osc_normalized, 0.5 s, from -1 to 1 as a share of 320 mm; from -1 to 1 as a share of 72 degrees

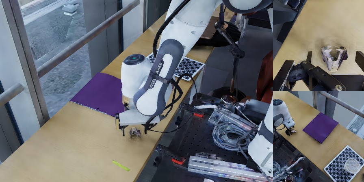R 475 106 19, 0 0 -100, 82 57 1, 80. Camera 118 752 826, 37 -69 -63, -88 -48 0

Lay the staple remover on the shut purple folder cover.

[-0.001, 0.001, 0.001, 0.000, 0.000, 0.000, -0.85]
